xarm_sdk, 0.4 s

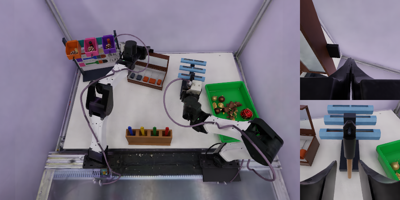R 337 -162 193, 98 -18 -10, -18 -98 0, 38. L 607 62 228, 90 -30 -33, 31 -11 94, 0. Camera -157 29 973, 48 2 -88, 0 -100 -3
right.set_servo_cartesian([337.0, -162.5, 192.9, -179.7, -84.4, -10.8])
right.set_gripper_position(373)
left.set_servo_cartesian([607.4, 61.9, 228.2, 109.4, -0.4, 71.5])
left.set_gripper_position(0)

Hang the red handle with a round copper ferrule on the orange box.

right.set_servo_cartesian([290.1, -148.9, 191.7, -206.4, -76.1, 31.2])
right.set_gripper_position(391)
left.set_servo_cartesian([598.2, 64.1, 236.7, 109.6, -0.4, 71.7])
